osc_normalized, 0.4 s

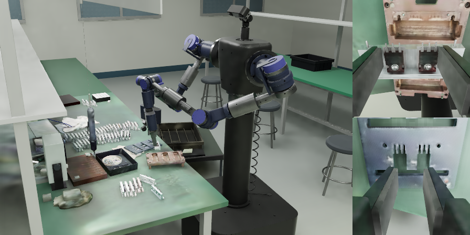R 398 -249 72, 1 0 -100, 38 -92 0, 20. L 454 11 137, -11 11 -99, -17 -98 -9, 46. Camera 936 1678 903, -32 -88 -34, -94 34 0

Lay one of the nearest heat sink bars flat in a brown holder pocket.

[0.000, 0.000, 0.000, 0.000, 0.000, 0.000, 0.57, -0.002, -0.043, -0.243, -0.007, 0.105, 0.023, 0.39]
